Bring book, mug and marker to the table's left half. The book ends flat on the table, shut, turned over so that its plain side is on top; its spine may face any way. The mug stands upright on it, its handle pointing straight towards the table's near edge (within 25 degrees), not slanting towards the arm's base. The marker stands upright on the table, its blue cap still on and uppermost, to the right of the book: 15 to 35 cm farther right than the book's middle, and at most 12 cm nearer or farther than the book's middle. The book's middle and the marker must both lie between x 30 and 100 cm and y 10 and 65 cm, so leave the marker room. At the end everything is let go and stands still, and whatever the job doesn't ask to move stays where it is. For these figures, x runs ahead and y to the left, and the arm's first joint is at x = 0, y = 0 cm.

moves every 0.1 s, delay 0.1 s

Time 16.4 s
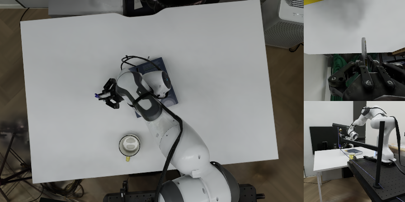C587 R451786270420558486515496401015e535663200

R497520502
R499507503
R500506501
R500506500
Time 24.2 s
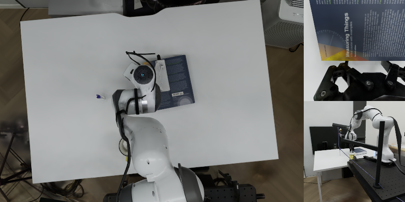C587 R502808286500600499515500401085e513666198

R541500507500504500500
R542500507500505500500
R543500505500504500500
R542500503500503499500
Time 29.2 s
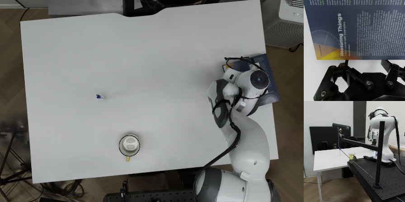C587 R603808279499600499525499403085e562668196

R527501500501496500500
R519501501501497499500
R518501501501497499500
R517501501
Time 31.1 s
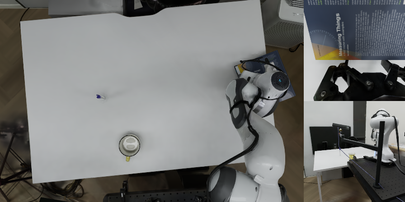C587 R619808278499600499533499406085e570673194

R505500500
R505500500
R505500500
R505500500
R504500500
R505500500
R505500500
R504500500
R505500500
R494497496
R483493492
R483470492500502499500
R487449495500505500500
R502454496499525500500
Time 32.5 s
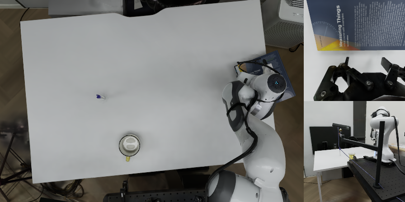C587 R615800276500600500531500405085e568666193

R507476492499543501500
R509499495499548500500
R506499497499548501500
R509494498499549501500
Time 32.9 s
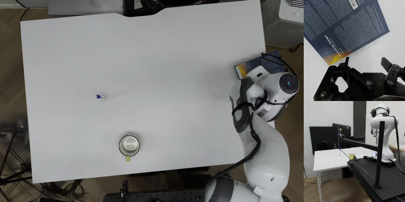C587 R618790273499600499471499404085e564658192

R510494496499549502500
R509497496499548502500
R508498497499548503500
R509497497499548503500
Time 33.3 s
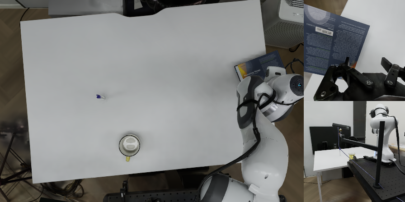C587 R623788271497600500419497441085e562658193

R510497497499548503500
R510498497499548503500
R509498497500548504500
R509499497500548505500
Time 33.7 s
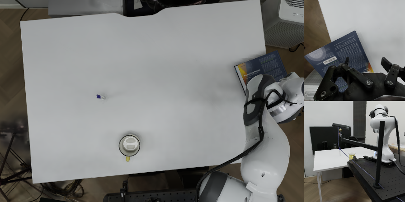C587 R628786269493600503402492519085e562660193

R510498496500548505500
R510499497499547506500
R509499498499547507500
R510500497498547508500
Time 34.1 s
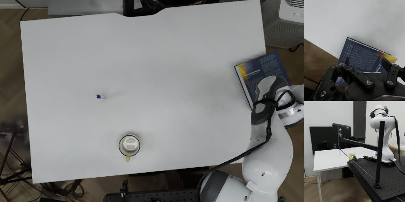C587 R632785268489599509440486579085e563660193

R512499497498547509500
R511499497498547511500
R511499497499547512500
R512500497498545513500
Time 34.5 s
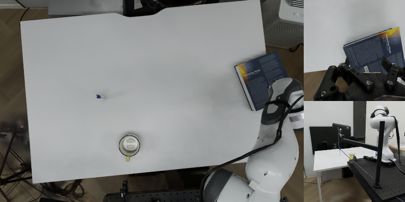C587 R637784266484598516509485599085e565662193

R512500498498544514500
R512500499499544516500
R512500498500543517500
R512500497500542519500
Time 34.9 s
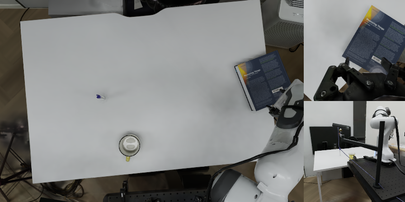C587 R643784265478594526571497571085e571664191

R512500499501541521500
R512501499501540522500
R512501498501539523500
R512502498501538524500
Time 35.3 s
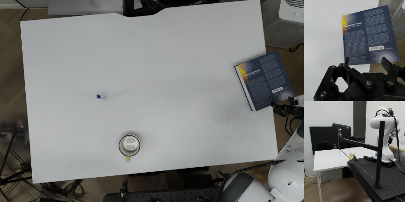C587 R650783264471586542596524517085e578666187

R513502499501537525500
R514503498501535528500
R514502499502534529500
R514503499503531529500
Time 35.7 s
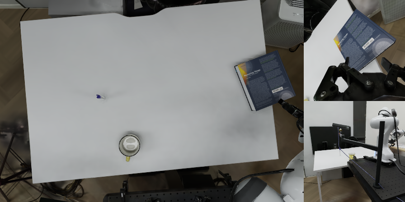C587 R656784262469574560575558468085e586669182

R513504499503529529500
R511504500503525527500
R511503500504522524500
R505501502503511513500
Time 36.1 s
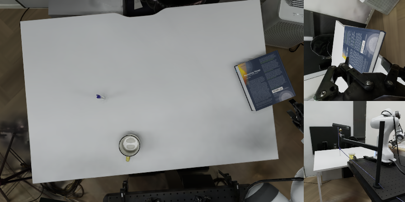C587 R663786260470558575527581448085e593674177

R500500503501502503500
R498499505
R498500502
hold
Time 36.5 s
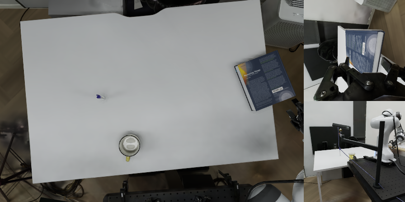C587 R664786261470555578519583448085e595676175

hold
R498500501
R498500502
hold
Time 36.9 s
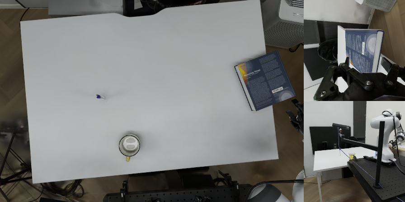C587 R663786260470555578519583448085e595676175

hold
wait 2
R500502499e497502504
R499504499500501501500e490507513
R499502500e483512521
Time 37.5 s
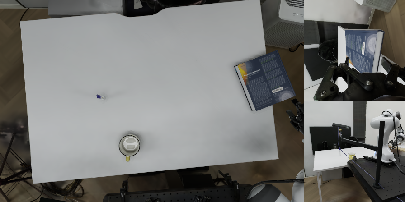C587 R663786260470555578518584448085e594676176

R499499503500499499500e483511520
R499498503e490506511
R501499500
R501501498
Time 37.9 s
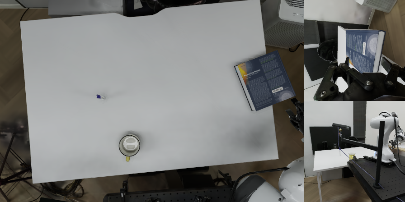C587 R663786261471555578519583448085e589679182

hold
hold
hold
hold
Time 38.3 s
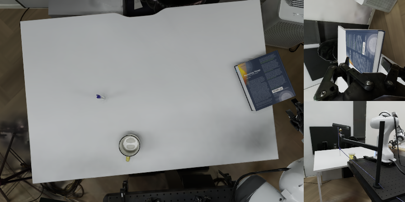C587 R663786261470555578519584449085e589679182

hold
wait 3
R498511504
R497523508
R496535513500501500500
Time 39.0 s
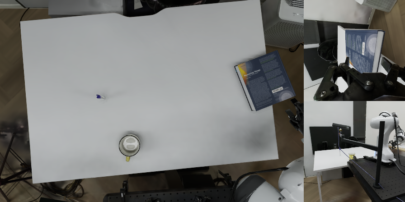C587 R663788262470555578519584449085e590681182

R496536515
R496528517
R496523518
R496517519
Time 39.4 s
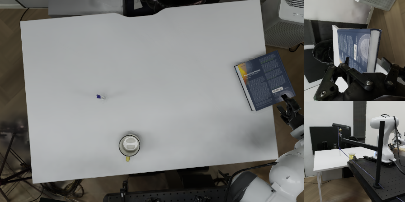C587 R660802267470555578519584448085e590693182

R496514518
R497509515
R497507513
R498503509
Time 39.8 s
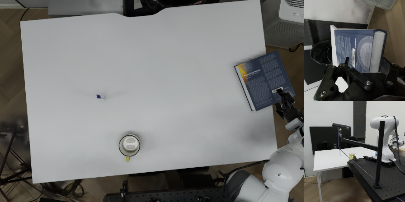C587 R658807274470555578519584449085e589700182

R499500506
R500494503
R500489502
R499478501500501500495
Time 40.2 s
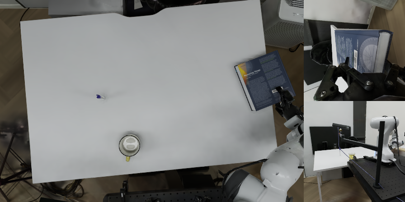C587 R657807276471555578519584448085e589700183

R500465503500500500495
R499454505501500500486e497458505
R497454507501500500490e496460504
R495458509501500500480
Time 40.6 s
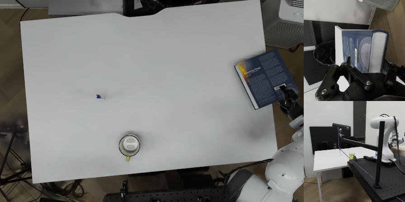C587 R658795277471555578519583448074e587690185

R493460512501499501488
R493464513500500501478
R493467513500500501487
R495481508500500500460
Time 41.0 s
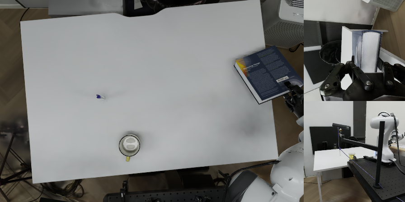C587 R657782280471555578518583448054e585680186

R496490505501499500460
R498498501501500500460
R498498501500500500460
R497497502500499500460
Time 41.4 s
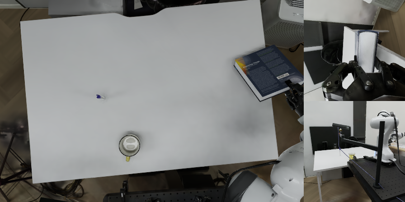C587 R656779281472555579518584448046e584677186

R497497502
R498497502
R498498501
R498498501
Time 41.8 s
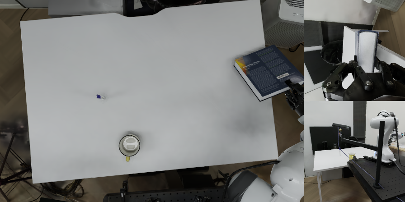C587 R656778282471555578518583448046e584677186

R499498501
R499498501
hold
hold
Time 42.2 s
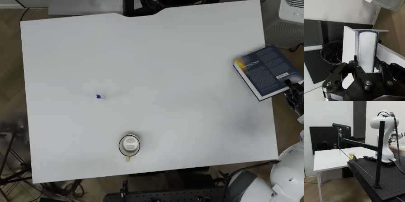C587 R655778282471555578519583448046e583677187

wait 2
R496487510495497495490
R492475520490494489490
R484465531486492482490
R480464534486491480490
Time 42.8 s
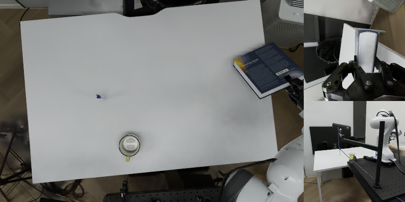C587 R654774285471561573527579445046e581674188

R474469531488490480490
R470472529489489479490
R463470521491487479490
R459466514492484480490
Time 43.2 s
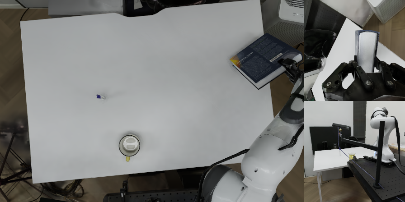C587 R640757301483582555561553441046e562665195

R455458499493479485490
R457449491493476489490
R455442488494474491490
R453443490495473491490
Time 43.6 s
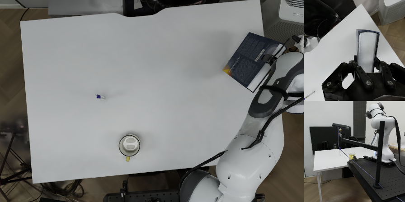C587 R619743301484590540587532462046e546653194

R447453491496472490490
R445459491497471490490
R444462490499471490490
R443464489501470491490
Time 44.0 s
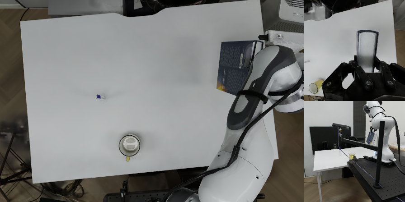C587 R594726297481595525598519502046e535639187

R439471489502469492490
R438476489503469493490
R438480491504469494490
R439480491505470494490
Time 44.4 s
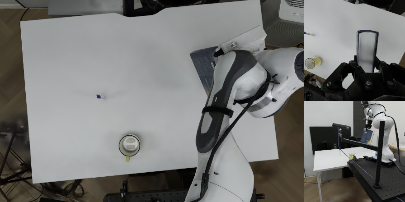C587 R566718290479596517587511548046e526629176

R439482491504470495490
R437483492504470495490
R437486493504471497490
R437487493504472497490
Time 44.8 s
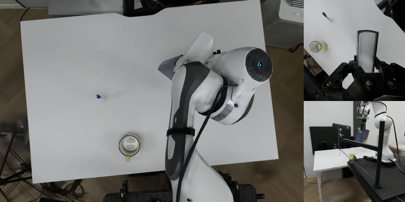C587 R537714284477597509556505583046e521622166

R436488493503472498490
R436489493503472498490
R435491494503472500490
R436491494503473500490
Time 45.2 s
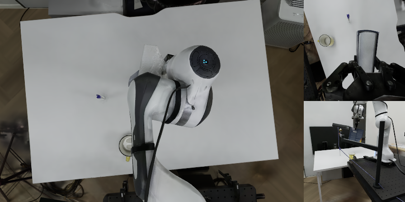C587 R509713278476597501515503599046e517620162

R435492494502473500490
R435493495503473500490
R433495497503473500490
R434495496503473500490
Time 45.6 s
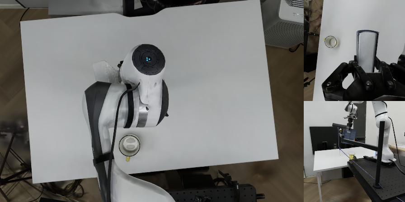C587 R481713272476597492473501596046e512622162

R433495495503473500490
R433495495503473501490
R433498495503474501490
R433501495502475502490
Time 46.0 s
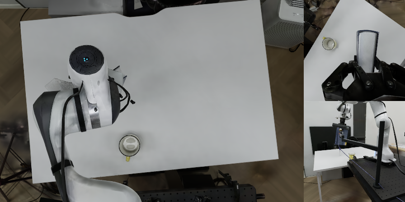C587 R452715266480597485436499576046e503628165

R433506496503477503490
R433509497504479503490
R434515496504481504490
R434518495504483505490
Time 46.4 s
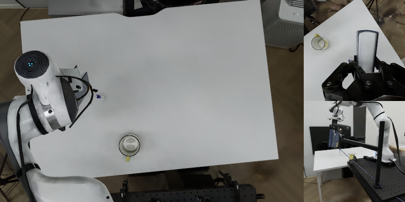C587 R425721261483597481413494549046e493638170

R436523495503485506490
R437526497504487507490
R439529498504490507490
R441530497503491508490
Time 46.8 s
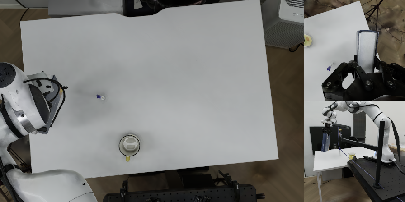C587 R400734257480596480405486528046e484653175

R454522498502494507490
R465514501502496506490
R484500506502499503490
R493493506
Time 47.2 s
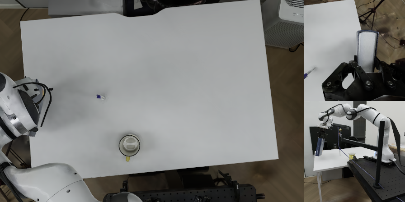C587 R384745254475595480404479519046e478667178

R498492504
R497493504
R496494503
R496494504
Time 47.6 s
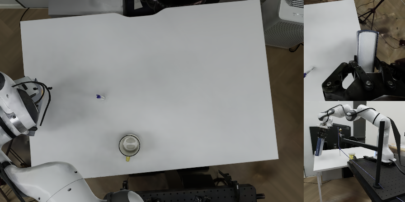C587 R384745254475595479404479519046e478669179

R497495503
R499498501
hold
hold
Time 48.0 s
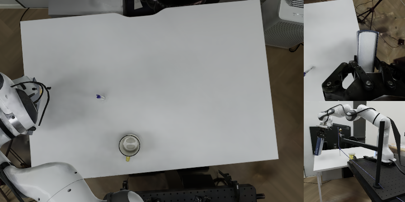C587 R383743255474595480404478519046e478668178

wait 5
R502508498503500501490
R504517495505501502490
R509520493504501503490
R511516493501500504490
R512508498501499505490
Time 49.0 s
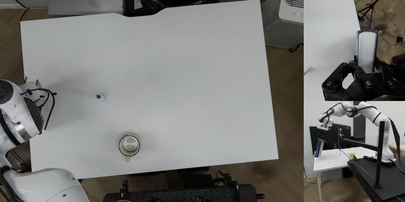C587 R384750253471595485405474519046e478660174

R512505500502500506490
R513507495502500506490
R513508492502500507490
R515509492503500508490
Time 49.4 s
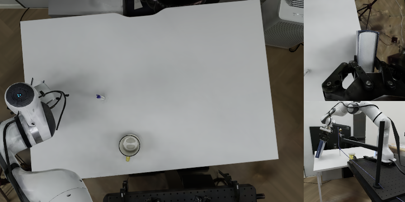C587 R389753253463592487408466519046e481653173

R516509491504501509490
R516512485506502510490
R515515481509503510490
R515517477510504511490
